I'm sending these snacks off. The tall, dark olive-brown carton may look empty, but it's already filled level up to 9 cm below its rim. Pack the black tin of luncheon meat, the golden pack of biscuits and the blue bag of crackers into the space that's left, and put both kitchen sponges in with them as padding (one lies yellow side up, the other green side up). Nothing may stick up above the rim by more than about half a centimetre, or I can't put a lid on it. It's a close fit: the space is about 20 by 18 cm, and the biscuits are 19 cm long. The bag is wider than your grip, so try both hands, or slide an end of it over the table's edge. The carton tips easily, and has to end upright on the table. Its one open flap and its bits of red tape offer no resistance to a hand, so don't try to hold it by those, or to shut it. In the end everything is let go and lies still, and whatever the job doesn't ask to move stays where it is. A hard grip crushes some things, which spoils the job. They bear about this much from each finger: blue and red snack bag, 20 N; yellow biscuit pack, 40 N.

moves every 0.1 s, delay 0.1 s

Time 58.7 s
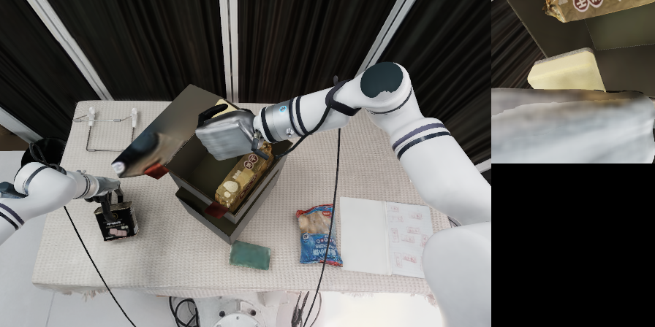C568 R495628321506577563419541458067e559567252 L416699290533570436493569572047e400599243

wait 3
R499509504501499499490 L500500500500500500540
R499519508502499498490 L500499500500500500540
R500525509502499498490 L500499501500500500540
R500525510 L497499504500500501527
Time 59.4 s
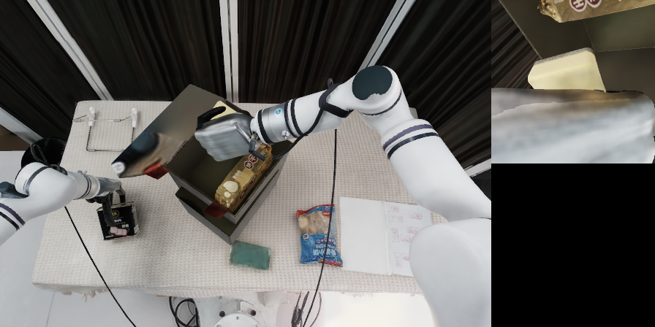C568 R494634324506575565420543458067e557571254 L417699290533569436494569572082e401599243

R501524508501499499490 L497499509500500501516
R501525505 L499499512500500500507
R502525504501499499490 L499497515503499500500
R502524504 L498497516504499501500
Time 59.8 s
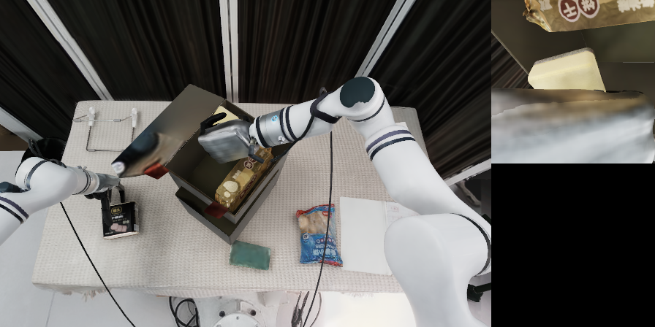C568 R494644326506574567422545457067e556579257 L415699294533570437492569572095e401599244

R502521504 L497493515509499503500
R502519503 L498489513513498504500
R502516503 L494487503516499506500
R501513502 L493485498518498507500
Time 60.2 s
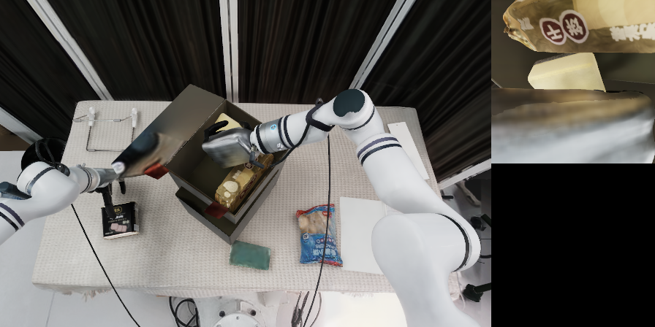C568 R495652327507574567422546457067e556584258 L417695297534582454484553583095e397595240

R500508501 L489491493518503509500
R499505501 L486496492518504510500
R499504501 L484500490517503509500
R499503501 L488499493515502508500
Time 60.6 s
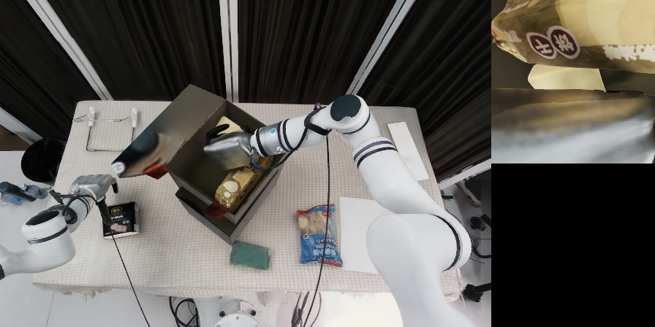C568 R495654327507574567422546457066e555586258 L414694293525593473482532593095e391595232

R499502501 L491499495511502506500
L493498497510501504500
L493499496509501504500
L494500495509501504500
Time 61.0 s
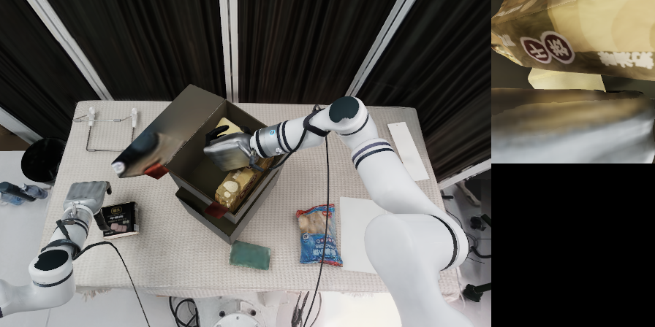C568 R495655327507574567422546457066e555587258 L412693291518597487482517597095e387602225

L495500497507500503500
L495500497506500502500
L496499497507501502500
L496500497504501502500
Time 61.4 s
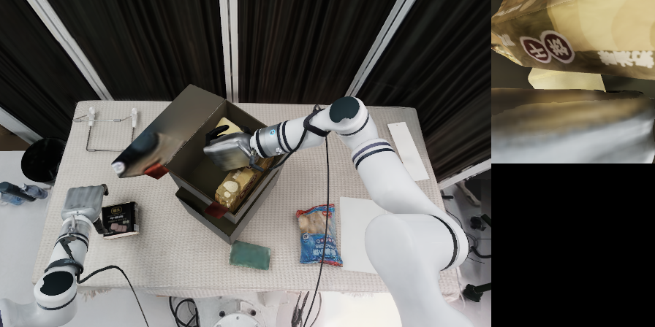C568 R495655327506574567422545457066e555587258 L410694289515599497482506598095e386608220

L498499499
L499498501
hold
L498499501
